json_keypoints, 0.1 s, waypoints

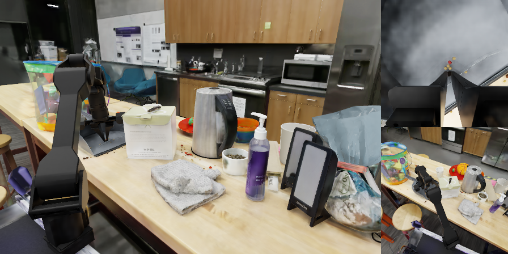R 350 360 23, 10 2 -99, 77 -64 6, 5. Camera -163 -399 362, 78 54 -33, 57 -82 -1
{"arm": {"points": [337.7, 357.0, 142.8, 340.2, 367.4, 22.7, 359.1, 351.6, 24.2]}}

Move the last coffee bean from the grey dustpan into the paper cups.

{"arm": {"points": [336.8, 355.5, 152.0, 341.5, 364.6, 32.0, 356.7, 351.7, 33.3]}}
